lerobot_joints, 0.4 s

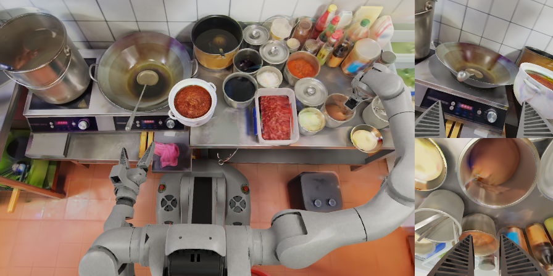R joints 72 -71 -151 -80 -34 33 53, 588 -639 441, 40 -41 -82, 68 73 -3, 41. L joints 141 -17 -9 -168 -16 30 -12, 357 257 363, 94 -1 -35, 11 -95 30, 119. Camera 17 -27 1405, 35 1 -94, 2 -100 0
{"right_j1.pos": 71.8, "right_j2.pos": -71.4, "right_j3.pos": -150.7, "right_j4.pos": -79.6, "right_j5.pos": -33.6, "right_j6.pos": 33.0, "right_j7.pos": 52.9, "right_grip.pos": 34, "left_j1.pos": 141.4, "left_j2.pos": -17.4, "left_j3.pos": -9.5, "left_j4.pos": -167.6, "left_j5.pos": -16.4, "left_j6.pos": 30.5, "left_j7.pos": -12.1, "left_grip.pos": 99}

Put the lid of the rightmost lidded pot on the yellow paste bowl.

{"right_j1.pos": 64.0, "right_j2.pos": -59.3, "right_j3.pos": -145.2, "right_j4.pos": -77.3, "right_j5.pos": -15.2, "right_j6.pos": 33.1, "right_j7.pos": 58.9, "right_grip.pos": 37, "left_j1.pos": 141.4, "left_j2.pos": -17.4, "left_j3.pos": -9.5, "left_j4.pos": -167.6, "left_j5.pos": -16.4, "left_j6.pos": 30.5, "left_j7.pos": -12.1, "left_grip.pos": 99}
